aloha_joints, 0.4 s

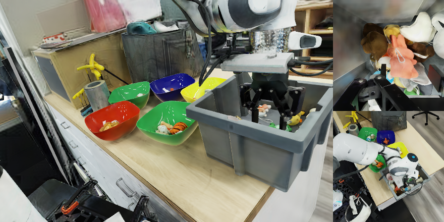R joints -21 24 -17 -114 0 130 -16, 440 -361 110, -19 0 -98, 38 92 -7, 64. Camera -26 -396 425, 73 50 -46, 45 -87 -21
[-0.362, 0.422, -0.301, -1.991, 0.008, 2.261, -0.279, 0.73]

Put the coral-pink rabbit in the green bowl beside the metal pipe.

[-0.378, 0.494, -0.289, -1.994, 0.031, 2.340, -0.298, 0.73]
